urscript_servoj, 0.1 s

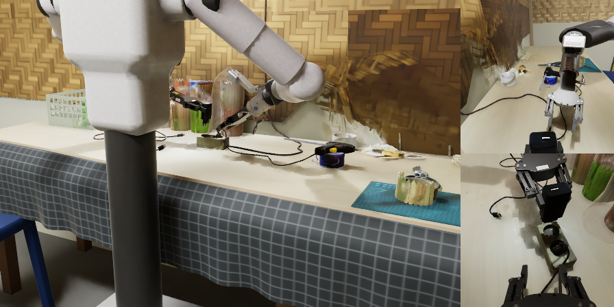R joints 31 43 -50 -85 27 13 46, 443 -45 90, 19 80 -57, 97 -24 0, 47. L joints -71 40 112 -63 -74 -27 -51, 483 59 141, 10 -94 -32, -99 -10 0, 38. Camera -920 -738 408, 87 43 -26, 44 -90 0
servoj([0.5335, 0.7562, -0.8812, -1.4786, 0.4757, 0.2299, 0.7968]) # right
rq_move(85) # right
servoj([-1.2367, 0.6975, 1.9542, -1.0938, -1.2986, -0.4654, -0.8886]) # left
rq_move(117) # left

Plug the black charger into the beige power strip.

rq_move(81) # right
servoj([-1.1306, 0.6101, 1.9037, -0.9085, -1.3743, -0.5496, -0.9840]) # left
rq_move(255) # left
